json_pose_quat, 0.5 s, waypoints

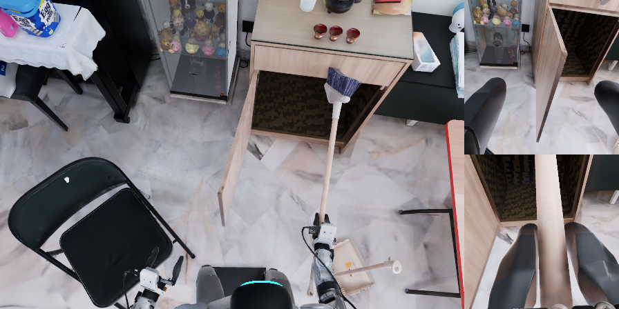R 300 -266 710, 91 -18 -37, -18 -98 4, 18. L 165 242 811, 91 -33 -23, -29 -94 18, 69. Camera 75 39 1869, 37 1 -93, 0 -100 -1
{"right": {"position": [0.300, -0.266, 0.710], "rotation": [0.065, 0.825, -0.064, 0.558], "gripper": 0.018}, "left": {"position": [0.165, 0.242, 0.811], "rotation": [0.164, 0.783, -0.061, 0.596], "gripper": 0.069}}

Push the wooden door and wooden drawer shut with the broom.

{"right": {"position": [0.320, -0.268, 0.723], "rotation": [0.065, 0.820, -0.064, 0.566], "gripper": 0.000}}
